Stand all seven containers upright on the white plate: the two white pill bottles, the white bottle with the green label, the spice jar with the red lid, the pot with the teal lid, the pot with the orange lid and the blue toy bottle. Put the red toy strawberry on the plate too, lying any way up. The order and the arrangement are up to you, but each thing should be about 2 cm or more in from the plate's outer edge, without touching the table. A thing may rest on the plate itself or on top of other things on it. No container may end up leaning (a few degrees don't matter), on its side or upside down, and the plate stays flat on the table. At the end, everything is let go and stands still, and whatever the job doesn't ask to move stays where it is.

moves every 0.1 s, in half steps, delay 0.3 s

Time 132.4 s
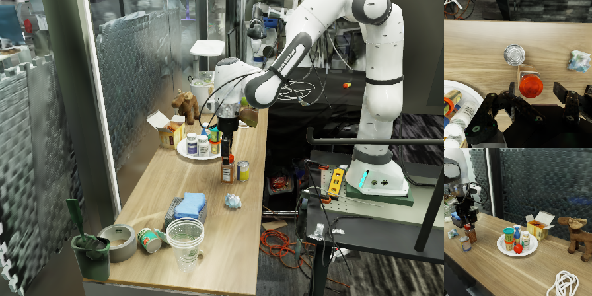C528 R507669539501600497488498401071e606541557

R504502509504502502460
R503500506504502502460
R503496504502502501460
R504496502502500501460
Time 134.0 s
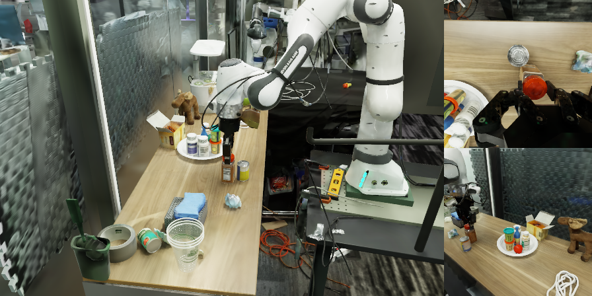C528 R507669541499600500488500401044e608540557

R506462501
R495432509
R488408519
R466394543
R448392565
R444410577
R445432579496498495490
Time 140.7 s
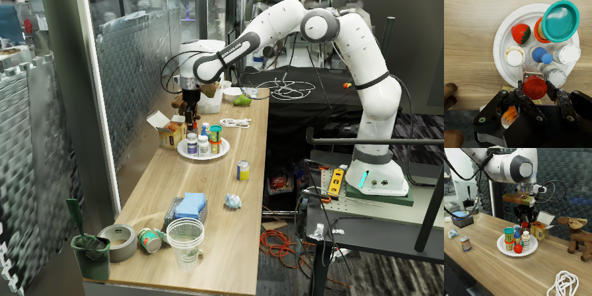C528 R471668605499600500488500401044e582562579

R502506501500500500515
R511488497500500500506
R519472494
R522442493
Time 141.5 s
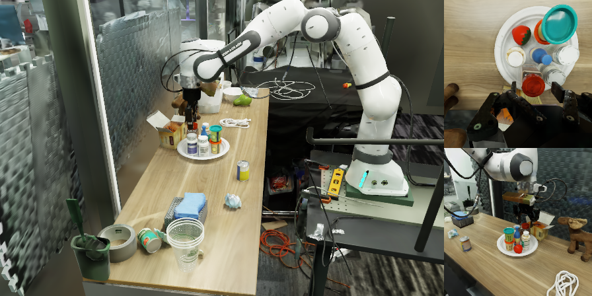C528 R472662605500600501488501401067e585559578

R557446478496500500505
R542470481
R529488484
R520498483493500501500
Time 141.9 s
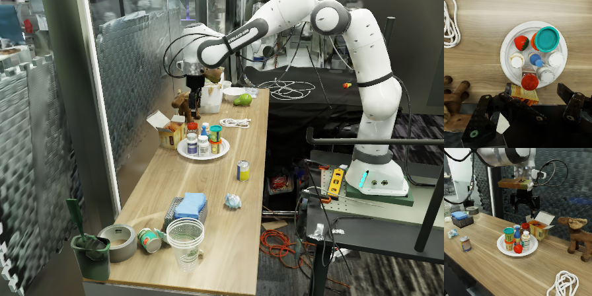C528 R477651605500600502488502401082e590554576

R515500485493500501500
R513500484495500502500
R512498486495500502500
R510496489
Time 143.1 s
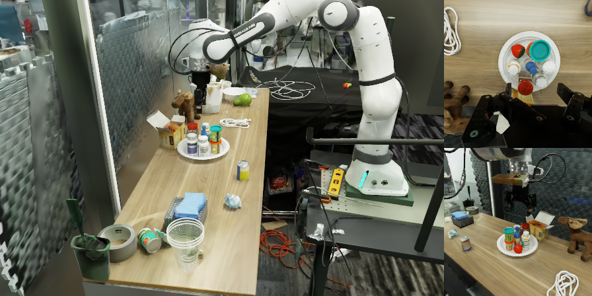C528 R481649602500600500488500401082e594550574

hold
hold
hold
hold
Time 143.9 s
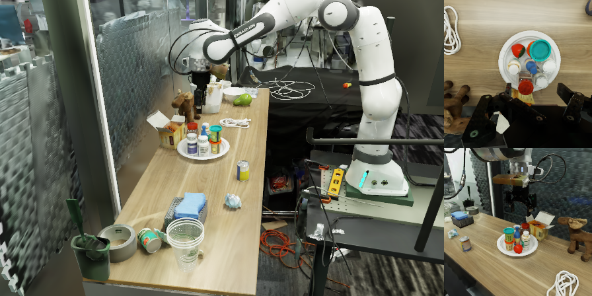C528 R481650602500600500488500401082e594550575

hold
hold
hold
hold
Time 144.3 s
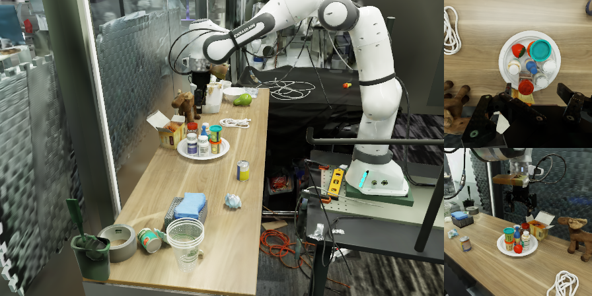C528 R481650602500600500488500401082e594550575

hold
hold
hold
hold
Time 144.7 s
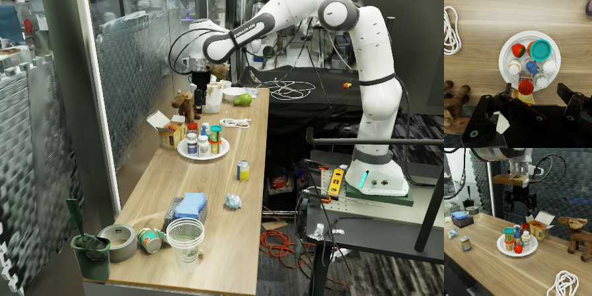C528 R481650602500600500488500401082e594550575

done
